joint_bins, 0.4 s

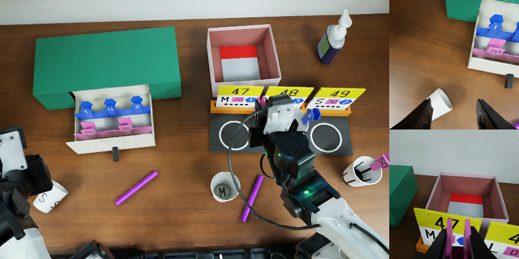R joints 27 59 27 17 19 3, 340 -138 216, 96 13 -25, 15 -99 3, 17. L joints 37 52 59 -61 14 18, 212 361 241, 60 18 -78, 28 -96 0, 36. Camera 26 38 897, 35 -2 -93, -4 -100 1

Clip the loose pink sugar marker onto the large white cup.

119 121 102 167 133 123 27 128 128 128 128 128 128 97
